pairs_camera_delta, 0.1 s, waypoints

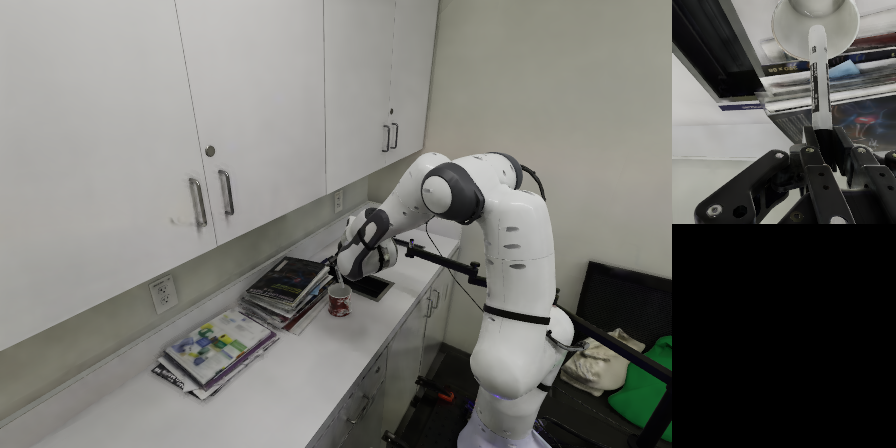R 2 141 1221, -32 48 82, -76 38 -52, 18. Camera 866, 0 -91 -42

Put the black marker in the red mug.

position x=-2 y=+71 z=+44 rotation rx=+0.3 ry=+0.2 rz=+0.1 grip=-18
